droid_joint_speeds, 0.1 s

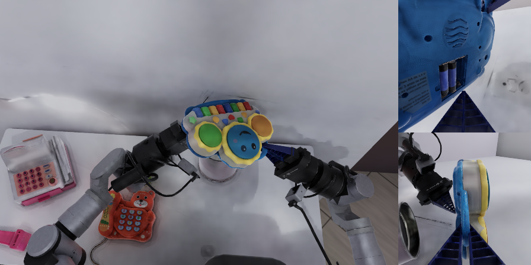R joints -36 -41 12 -79 -157 63 93, 459 -93 257, 15 90 40, 1 -41 91, 11. L joints -49 53 -38 -86 13 -34 127, 529 38 277, 39 -85 35, 22 -29 -93, 0. Camera 48 50 1053, 49 3 -87, 6 -100 1

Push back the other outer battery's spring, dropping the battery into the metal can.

[-0.13, -0.34, 0.16, -0.02, -0.13, -0.07, 0.73, 1.00, 0.23, 0.30, 0.04, -0.59, -0.02, 0.27, 0.07, 1.00]
